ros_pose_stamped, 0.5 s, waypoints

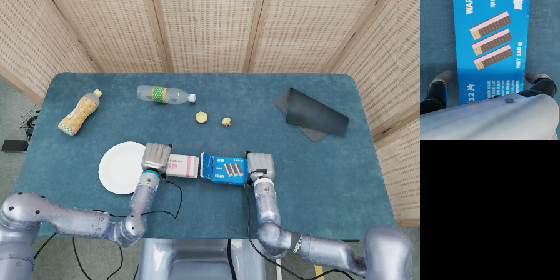R 403 -149 46, 0 24 -97, 100 -1 0, 94, tips 5 71 140, -2 152 142, -12 76 84, -30 80 77, -49 79 77. L 409 140 52, 0 -24 -97, 100 -1 0, 74, tips 7 77 130, 18 141 142, 24 86 75, 38 85 65, 53 88 52. Camera 197 -29 835, 37 2 -93, 6 -100 0
right_pose: {position: {x: 0.4030, y: -0.1490, z: 0.0464}, orientation: {x: -0.705, y: -0.699, z: -0.084, w: 0.084}}
right_gripper: {position: 0.0940}
right_thumb: {thumb_x: 0.0050, thumb_y: 0.0709, thumb_z: 0.1398}
right_index: {index_x: -0.0020, index_y: 0.1522, index_z: 0.1416}
right_middle: {middle_x: -0.0122, middle_y: 0.0765, middle_z: 0.0841}
right_ring: {ring_x: -0.0297, ring_y: 0.0802, ring_z: 0.0766}
right_little: {little_x: -0.0495, little_y: 0.0792, little_z: 0.0774}
left_pose: {position: {x: 0.4090, y: 0.1401, z: 0.0518}, orientation: {x: 0.706, y: 0.698, z: -0.086, w: 0.085}}
left_gripper: {position: 0.0736}
left_thumb: {thumb_x: 0.0068, thumb_y: 0.0767, thumb_z: 0.1299}
left_index: {index_x: 0.0176, index_y: 0.1412, index_z: 0.1418}
left_middle: {middle_x: 0.0238, middle_y: 0.0860, middle_z: 0.0750}
left_ring: {ring_x: 0.0385, ring_y: 0.0851, ring_z: 0.0647}
left_little: {little_x: 0.0525, little_y: 0.0876, little_z: 0.0522}

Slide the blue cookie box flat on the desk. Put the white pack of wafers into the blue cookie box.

right_pose: {position: {x: 0.4028, y: -0.1485, z: 0.0388}, orientation: {x: -0.704, y: -0.700, z: -0.085, w: 0.084}}
right_gripper: {position: 0.0751}
right_thumb: {thumb_x: 0.0051, thumb_y: 0.0738, thumb_z: 0.1383}
right_index: {index_x: -0.0023, index_y: 0.1495, index_z: 0.1423}
left_pose: {position: {x: 0.4066, y: 0.1361, z: 0.0510}, orientation: {x: 0.706, y: 0.697, z: -0.088, w: 0.085}}
left_gripper: {position: 0.0548}
left_thumb: {thumb_x: 0.0068, thumb_y: 0.0765, thumb_z: 0.1300}
left_index: {index_x: 0.0176, index_y: 0.1411, index_z: 0.1418}
